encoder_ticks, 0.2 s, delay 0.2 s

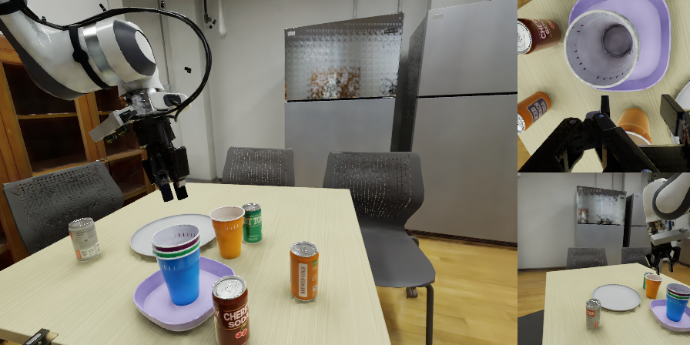R joints -13 0 17 -140 -20 132 41, 452 -18 204, -9 -26 -96, 39 88 -28, 51. Camera 1 -317 384, 94 23 -26, 23 -97 -4
1899,2046,2241,457,1815,3545,2511,51

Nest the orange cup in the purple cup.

1908,2282,2212,725,1721,3477,2491,51
